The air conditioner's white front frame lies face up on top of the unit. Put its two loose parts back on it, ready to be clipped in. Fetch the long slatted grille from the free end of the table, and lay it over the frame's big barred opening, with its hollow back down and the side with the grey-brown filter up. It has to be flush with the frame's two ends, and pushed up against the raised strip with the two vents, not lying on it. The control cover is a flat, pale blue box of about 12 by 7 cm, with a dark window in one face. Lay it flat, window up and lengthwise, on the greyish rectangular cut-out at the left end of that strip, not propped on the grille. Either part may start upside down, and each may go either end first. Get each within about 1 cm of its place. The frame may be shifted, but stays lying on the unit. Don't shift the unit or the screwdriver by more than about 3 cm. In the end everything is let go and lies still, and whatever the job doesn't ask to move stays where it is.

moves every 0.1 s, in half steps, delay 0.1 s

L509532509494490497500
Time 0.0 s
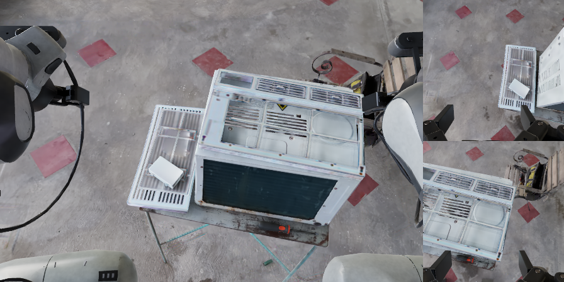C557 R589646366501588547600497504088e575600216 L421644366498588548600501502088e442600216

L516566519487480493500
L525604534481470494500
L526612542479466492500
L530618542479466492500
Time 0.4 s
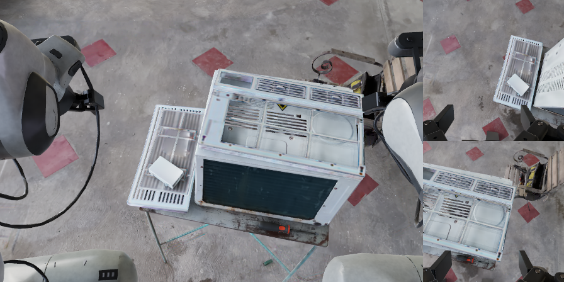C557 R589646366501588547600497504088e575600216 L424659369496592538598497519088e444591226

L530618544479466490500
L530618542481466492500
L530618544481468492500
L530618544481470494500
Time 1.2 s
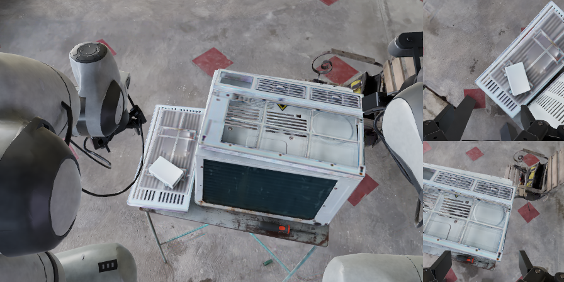C557 R589646366501588547600497504088e575600216 L436707383497600509580497559088e441572282

L530620544488478497500
L530620544490482497500
L528620542490484497500
L526618542490484497500
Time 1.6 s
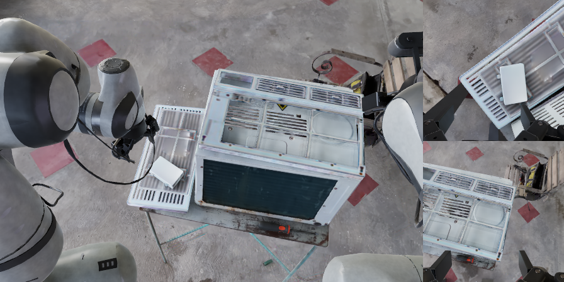C557 R589646366501588547600497504088e575600216 L444735391501600498569501573088e432582317

L526616544492486499500
L523602538496492498500
L521588532498494500500
L514564525
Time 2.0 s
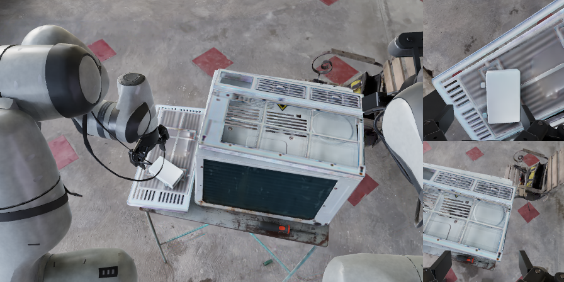C557 R589646366501588547600497504088e575600216 L449758398503600493562504578088e430598337

L510550521498498500500
L505526512
L499508506
L498496500
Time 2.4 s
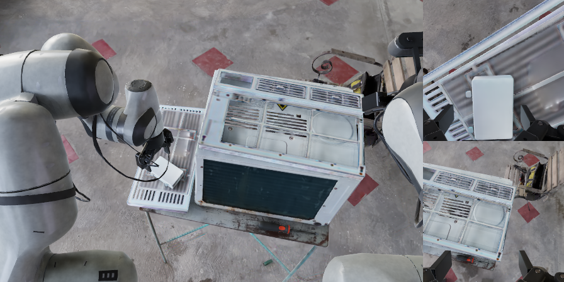C557 R589646366501588547600497504088e575600216 L451767402503600492561504579088e431607344

L498496498
hold
hold
hold
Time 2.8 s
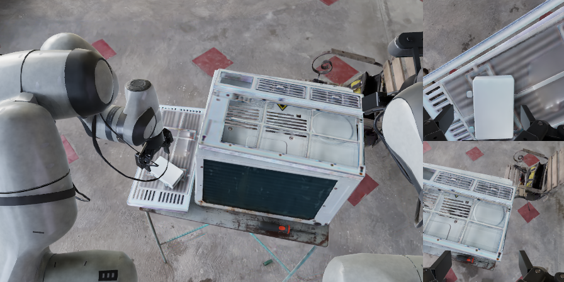C557 R589646366501588547600497504088e575600216 L451767402503600492561505579088e431607344

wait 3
L500516500502500500500
L500530500504498498500
L500538500
L500530502504500500500
L501516506
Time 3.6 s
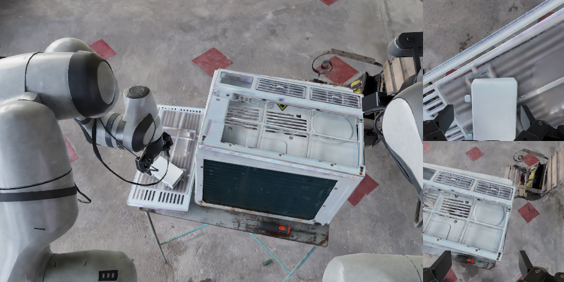C557 R589646366501588547600497504088e575600216 L451772401505600493560502580088e431609346

L502512504502500500500
L502520500
L500526502
L500530502
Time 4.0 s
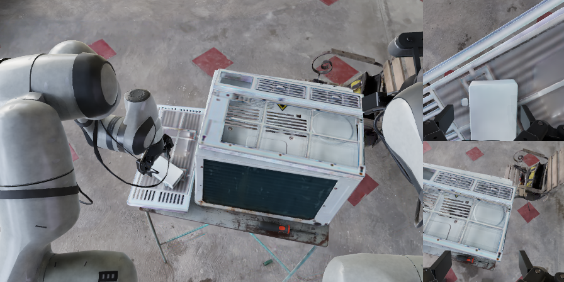C557 R589646366501588547600497504088e575600216 L451775401505600494560502580088e431612348

L502530504
L502526504
L502522504
L500514502
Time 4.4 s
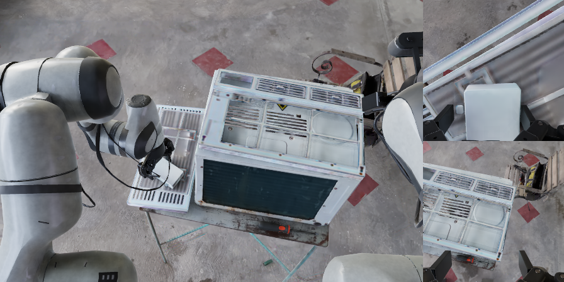C557 R589646366501588547600497504088e575600216 L452780401505600494561501580088e432616350

L500512502
L500508502502500502460
L500506504502500502460
L500502502500500500460
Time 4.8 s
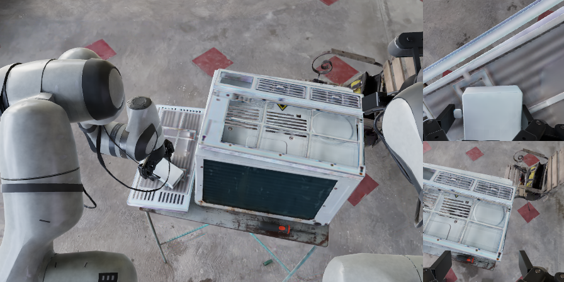C557 R589646366501588547600497504088e575600216 L452781401505600495561501580082e432617350

L500502500500500500460
L500502500500500500460
L500502500500500500460
hold
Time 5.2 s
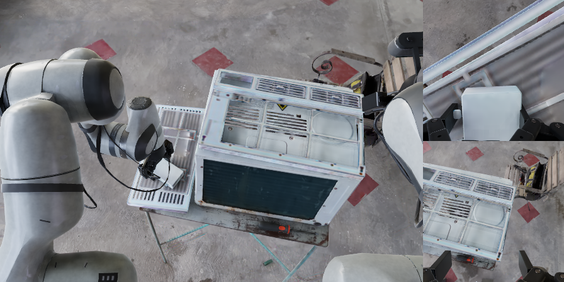C557 R589646366501588547600497504088e575599217 L451781401505600495560501580079e432616350

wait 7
R488504501488508505500 L500476502
R478508504479514508500 L498452502
R465508509467520511500 L496408502498508498490
R459506512463524515500 L496384498496514496490
R457508508459526516500 L500372496493522493490
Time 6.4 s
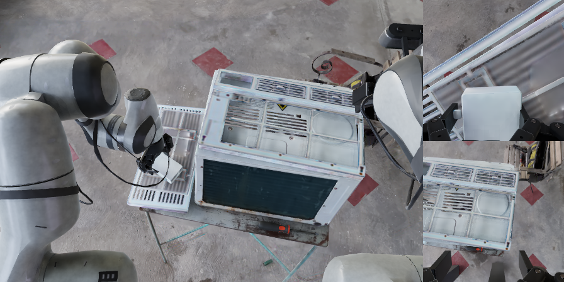C557 R584648366499595531600504492088e575591226 L451770402505600495563501577079e431609345

R457506510459526516500 L503374494491530489490
R455508510459526516500 L514378495493536485490
R455508510461526515500 L518378496494538480490
R455508510461526515500 L528384498498538478490
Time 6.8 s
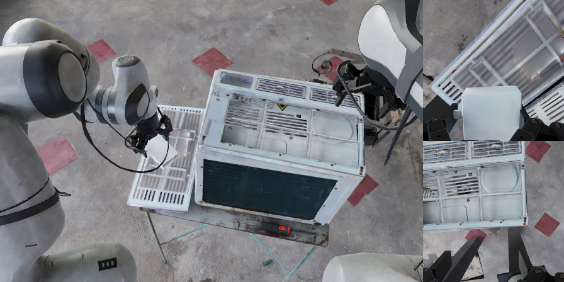C557 R574651368491600503595510470088e574578246 L453745403511599489579498561079e425594333

R453510510461526515500 L534386499502536476490
R451508510459524516500 L543388506508534471490
R449508510459524516500 L549386506509532469490
R447508513461526515500 L553386507513526467490
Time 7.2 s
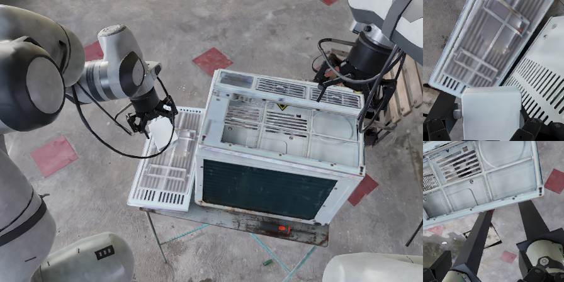C557 R566653369480596481588509453088e575573264 L459725404523597487590484540079e424586322

R449508512461526515500 L559388509515524467490
R449510510461526517500 L561394509519522464490
R449508512459526518500 L561400507521520462490
R449510512461526517500 L557408505523516462490
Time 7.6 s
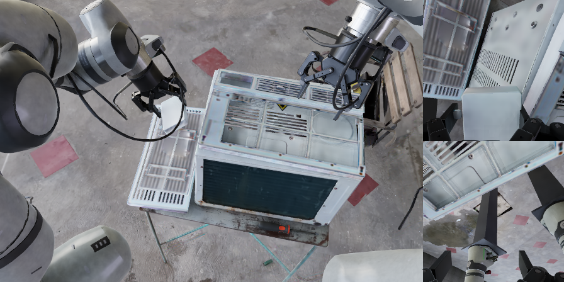C557 R553656371461582458574501433088e576572285 L472699408546589493588456518079e428579311

R449508512461526515500 L556412501525514464490
R449508512461526515500 L554422497525512466490
R449508512461526517500 L552428494527512464490
R451510514461526517500 L545438490529512463490
